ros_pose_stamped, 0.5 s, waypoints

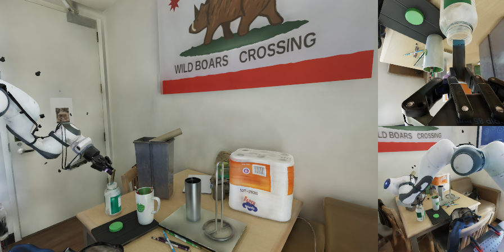R 655 303 233, 44 -60 -67, 81 59 -1, 23. Camera 218 -619 569, 75 65 -11, 66 -75 -2
pose: {position: {x: 0.6552, y: 0.3027, z: 0.2330}, orientation: {x: 0.411, y: 0.815, z: -0.187, w: 0.363}}
gripper: {position: 0.0227}

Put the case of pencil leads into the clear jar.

pose: {position: {x: 0.6518, y: 0.3103, z: 0.1996}, orientation: {x: 0.410, y: 0.816, z: -0.182, w: 0.364}}
gripper: {position: 0.0002}
